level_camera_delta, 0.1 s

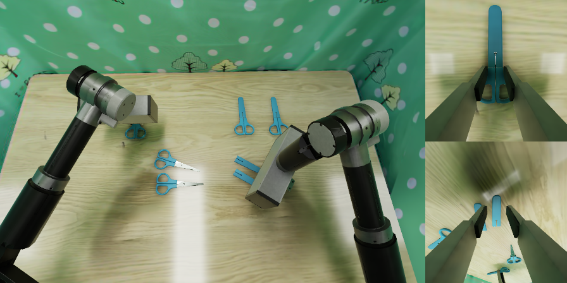R 127 576 144, -10 99 6, -51 0 -86, 27. L -197 606 312, 0 97 26, 100 -1 4, 21. Camera 621, 3 92 39, 100 -3 0

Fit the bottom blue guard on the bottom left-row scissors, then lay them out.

R500500500500500500499 L500500500500500500498
